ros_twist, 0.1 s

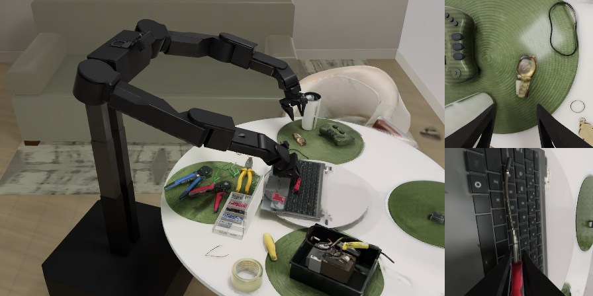R 666 62 75, 57 35 -74, 79 2 62, 12. L 577 423 118, 34 -8 -94, -66 -73 -18, 46. Camera 909 -1469 1244, -28 78 -56, 94 34 0

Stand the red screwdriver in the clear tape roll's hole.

right_twist: {linear: {x: -0.004, y: -0.005, z: -0.007}, angular: {x: 0.00, y: 0.00, z: 0.00}}
right_gripper: {position: 0.000}
left_twist: {linear: {x: 0.000, y: 0.000, z: 0.000}, angular: {x: 0.00, y: 0.00, z: 0.00}}
left_gripper: {position: 0.048}
